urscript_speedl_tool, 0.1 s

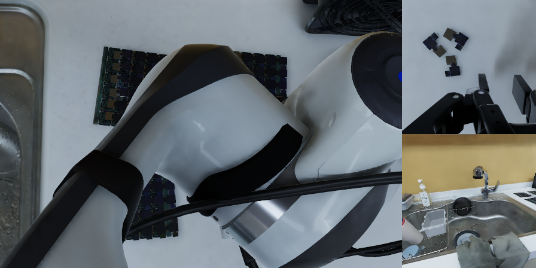R 160 658 117, -2 100 1, -19 -1 98, 30. Camera 699, 12 97 23, 99 -12 0

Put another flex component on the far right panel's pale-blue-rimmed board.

speedl(in_tool([0.002, -0.049, 0.006, 0.00, 0.01, -0.15]), a=5)
rq_move(169)
